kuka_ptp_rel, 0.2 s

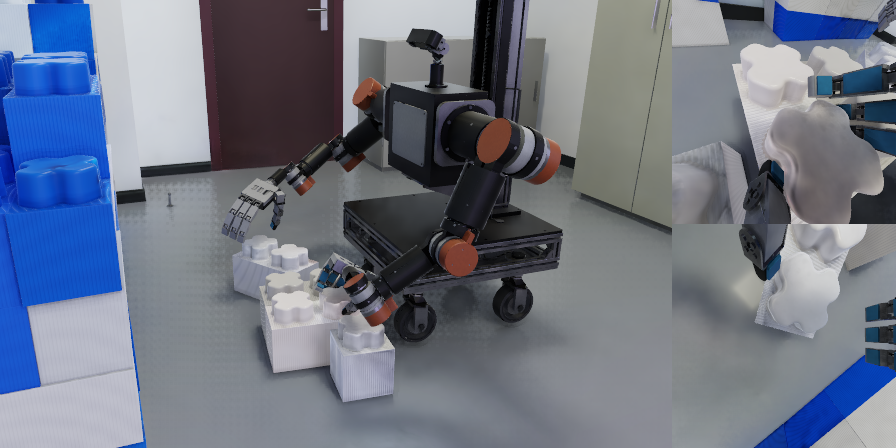R joints 125 -52 26 63 -1 24 -147, 491 -427 247, 6 -26 -96, -98 -22 0, 140, tips -101 -35 149, -163 -199 128, -133 -217 126, -105 -236 123. L joints -114 -88 -79 34 -81 -90 -25, 379 142 183, 50 -2 -87, 17 -98 12, 73, tips -102 49 144, -128 161 144, -100 178 142, -38 131 120. Camera 943 1677 1041, -32 -88 -34, -94 34 0

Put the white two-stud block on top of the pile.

R: PTP_REL {A1 -6.16, A2 -3.60, A3 8.81, A4 4.17, A5 0.56, A6 -8.19, A7 -4.02}
R: GRIP(141.8)
R: SET_ring({ring_x -0.6, ring_y -0.9, ring_z -0.6})
L: PTP_REL {A1 -0.28, A2 -0.09, A3 -0.03, A4 -0.53, A5 0.13, A6 0.05, A7 0.22}
L: GRIP(57.2)
L: SET_ring({ring_x 6.2, ring_y -12.2, ring_z -11.9})
